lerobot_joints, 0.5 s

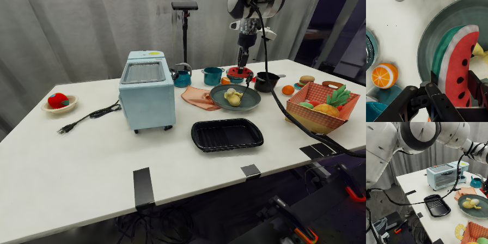R joints 0 45 -19 -75 16 119 -76, 724 -166 139, 1 1 -100, -82 57 0, 44. Camera 147 390 407, 72 -30 -62, -40 -92 -2
{"j1.pos": 0.2, "j2.pos": 44.8, "j3.pos": -18.7, "j4.pos": -75.3, "j5.pos": 16.3, "j6.pos": 118.7, "j7.pos": -75.7, "grip.pos": 50}

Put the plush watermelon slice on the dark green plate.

{"j1.pos": 0.9, "j2.pos": 46.0, "j3.pos": -19.6, "j4.pos": -73.9, "j5.pos": 16.2, "j6.pos": 118.0, "j7.pos": -73.7, "grip.pos": 6}
